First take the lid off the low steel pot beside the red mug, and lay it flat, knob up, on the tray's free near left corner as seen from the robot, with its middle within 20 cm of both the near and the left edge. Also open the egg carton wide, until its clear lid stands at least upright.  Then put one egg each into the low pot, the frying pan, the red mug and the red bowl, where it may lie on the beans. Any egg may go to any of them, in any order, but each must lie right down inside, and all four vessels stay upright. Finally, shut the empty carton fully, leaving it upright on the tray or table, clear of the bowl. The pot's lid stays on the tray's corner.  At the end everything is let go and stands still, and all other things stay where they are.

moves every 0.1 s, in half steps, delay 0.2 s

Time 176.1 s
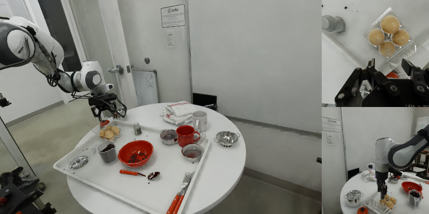C526 R403621473500600500405500468062e386500370

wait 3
R497504482500502500500
R497508466500506500500
R497524464500506500500
R497534466498506500500
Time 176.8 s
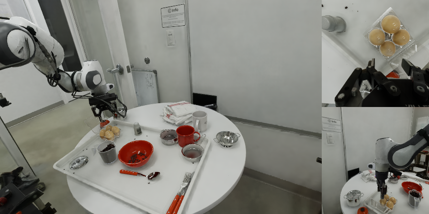C526 R403622473500600500405500469062e386500370

R496536474
R495536484
R495538490
R497540494
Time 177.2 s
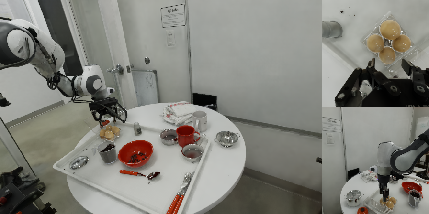C526 R403627470500600500405500469062e386500370

R496528496
R498516500
R500506502
hold
